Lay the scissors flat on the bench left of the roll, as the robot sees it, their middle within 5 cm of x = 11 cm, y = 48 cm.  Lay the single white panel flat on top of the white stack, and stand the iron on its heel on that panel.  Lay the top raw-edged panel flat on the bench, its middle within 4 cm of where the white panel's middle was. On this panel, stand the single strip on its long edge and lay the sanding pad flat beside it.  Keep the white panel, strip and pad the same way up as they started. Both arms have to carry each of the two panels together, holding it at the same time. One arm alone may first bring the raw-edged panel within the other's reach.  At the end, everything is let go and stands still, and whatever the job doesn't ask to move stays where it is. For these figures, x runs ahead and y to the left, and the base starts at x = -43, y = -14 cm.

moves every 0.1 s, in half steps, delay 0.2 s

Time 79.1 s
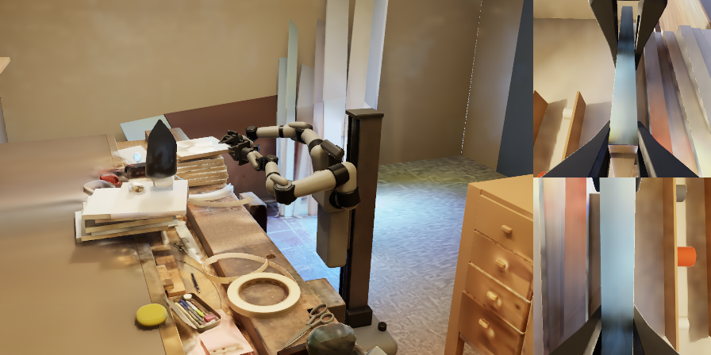C521 R440684846437500423500400500019e545674867 L453684829422500563500600500019e518694719

R504484495 L504482495
R506466487 L505464489
R516456465 L516456467
R525454447 L525454449
R522464460 L519468462
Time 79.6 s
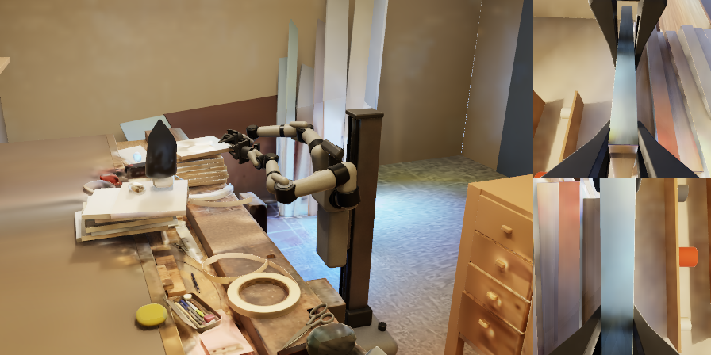C521 R441681843437502423498400500019e548674867 L454681826423502563503600500019e519693716

R524478459 L520482458499502504490
R530492444 L529492444
R534490433499502502490 L534492433
R522486458 L521490456
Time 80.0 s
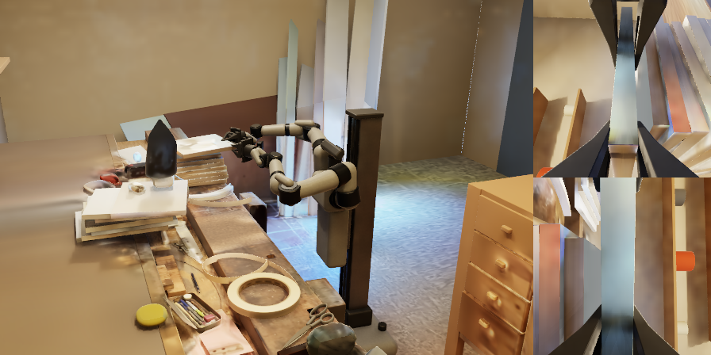C521 R446679833436501423498400500019e555672868 L459678816423502564502600500019e523691707

R524486459 L520490458
R530488446 L528492446
R534490433 L534492433501502504490
R523488455 L520492452
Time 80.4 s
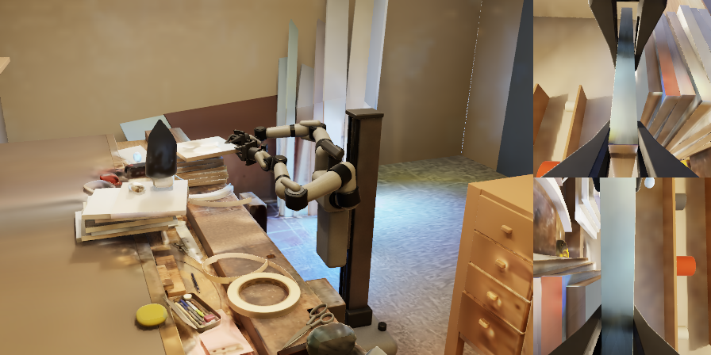C521 R452678823436502423498400500019e562672868 L464678806423502564503600500019e529692697

R525488455 L521492454
R532488445499502504490 L529492444499502504490
R536488431 L534492433
R525490455 L522492452
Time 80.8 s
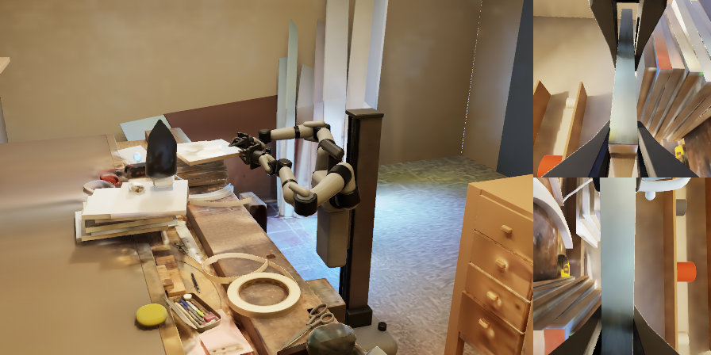C521 R457679812435502424498400500019e567673868 L469678795424502565502600500018e538692687

R525492455 L522494452e575448471
R531492442501502502490 L529494444501502502490e611408476
R536488431 L534488433
R526484453 L524486453498500508490
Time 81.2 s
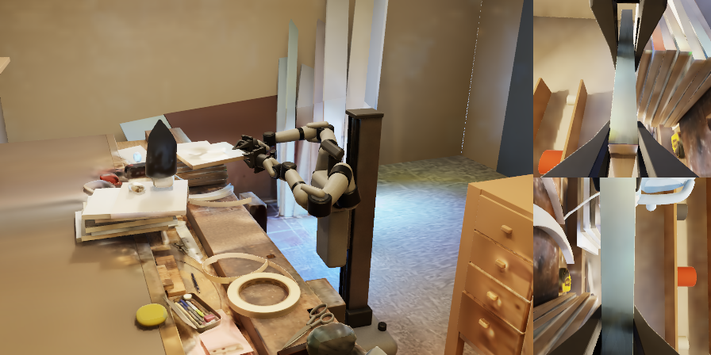C521 R462680801434503425497400499019e571674868 L474679784425502566504600501018e552687679

R527488456 L524490453496500507490
R531492442499502504490 L529494442e600456506
R536490433 L534490433
R525486455 L521488454498500506490
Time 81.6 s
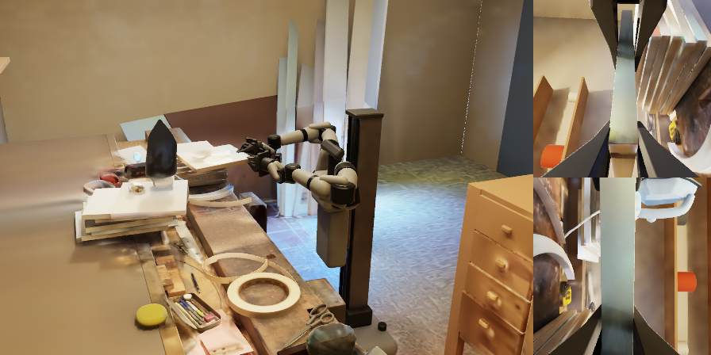C521 R467680790434502425497400499019e573674868 L479679773426502567503600501018e571676677

R525488455 L522492452
R529494442 L528496439e584486518
R534494431 L532494430
R523488455 L522490452496498505490
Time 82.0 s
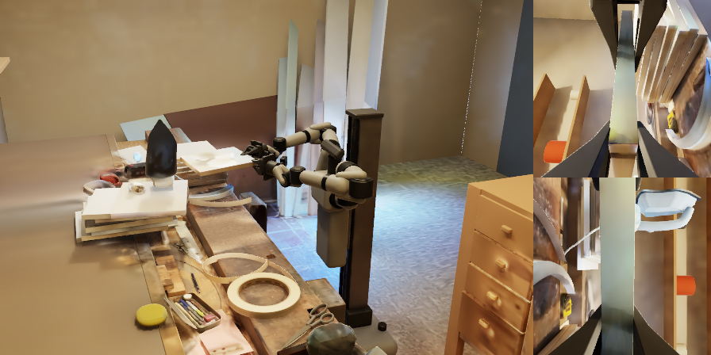C521 R473680778433503426497400499019e572674868 L486680761426501568503600501019e589672679

R523492455496498505490 L522494452496496505490
R529498442499496504490 L529502442496494505490
R534502431499494504490 L534504433498494506490
R524494451498496506490 L524498453498496506490
